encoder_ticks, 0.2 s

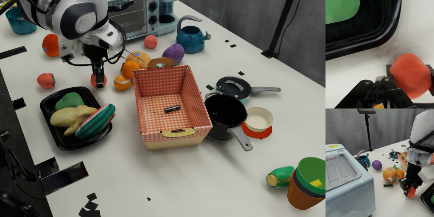R joints 11 38 12 -118 -5 157 41, 516 254 25, -5 10 -99, 28 96 9, 43. Camera 291 -458 585, 41 59 -69, 83 -56 0
2175,2484,2188,700,1996,3831,2519,43

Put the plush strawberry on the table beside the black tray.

2190,2487,2173,704,1989,3832,2537,3
